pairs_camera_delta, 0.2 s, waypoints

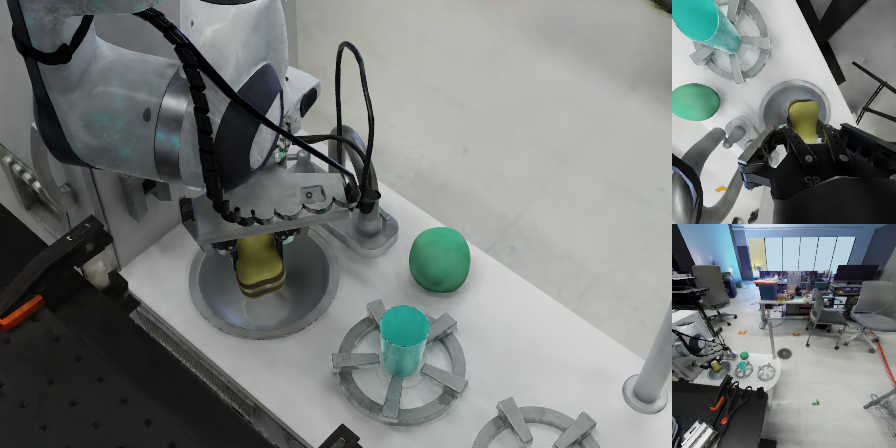R -83 30 1028, 0 64 77, -97 19 -16, 40. Camera 885, 0 -62 -79

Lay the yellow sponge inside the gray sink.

position x=+2 y=+30 z=+56 rotation rx=+1.3 ry=+0.2 rz=+0.1 grip=-40
